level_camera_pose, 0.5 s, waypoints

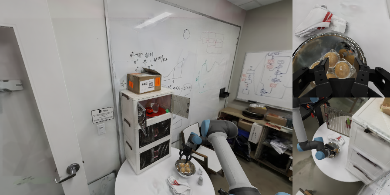R 364 986 942, -48 78 -40, -64 1 77, 52. Camera 1107, 0 31 95, 100 1 0
R591746485452578460436501577052

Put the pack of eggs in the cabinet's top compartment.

R591759485454579459435502576052
